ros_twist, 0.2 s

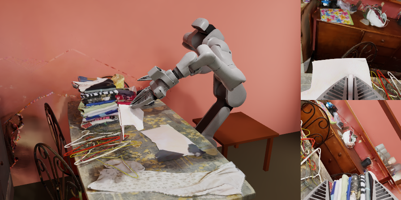R 390 -108 305, 98 4 -19, 18 -51 84, 68. L 617 465 397, 77 -22 -60, -6 -96 28, 8. Camera 977 1687 888, -32 -88 -34, -94 34 0

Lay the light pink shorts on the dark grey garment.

right_twist: {linear: {x: 0.039, y: 0.128, z: 0.034}, angular: {x: -0.76, y: -0.12, z: 0.26}}
right_gripper: {position: 0.067}
left_twist: {linear: {x: -0.003, y: -0.229, z: 0.026}, angular: {x: -0.23, y: -0.05, z: -0.30}}
left_gripper: {position: 0.000}
